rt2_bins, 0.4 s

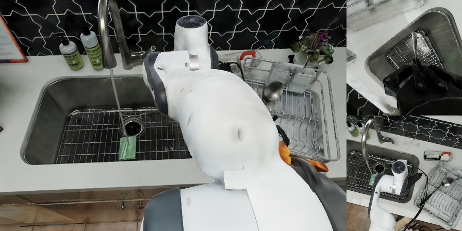R 401 418 328, 4 -3 -100, -99 -15 -4, 6. Camera 2 143 993, 40 36 -84, 67 -75 0

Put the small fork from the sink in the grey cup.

0 176 119 189 164 124 88 254
